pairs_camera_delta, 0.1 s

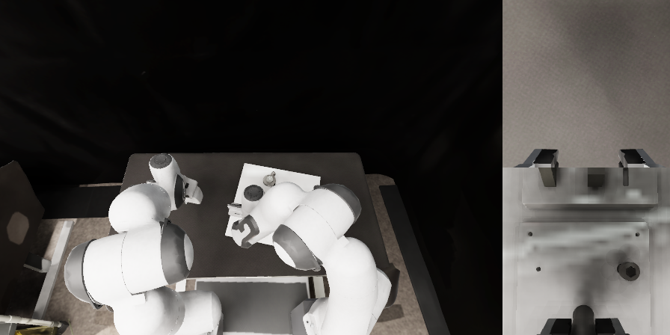R 5 225 1226, -1 48 87, 98 19 -9, 15. L -287 129 1124, -1 53 85, 98 18 -10, 39. Camera 1200, 1 -54 -84

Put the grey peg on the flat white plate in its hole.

R: position x=+0 y=+2 z=+4 grip=+15 | L: position x=+0 y=+0 z=+0 grip=+1
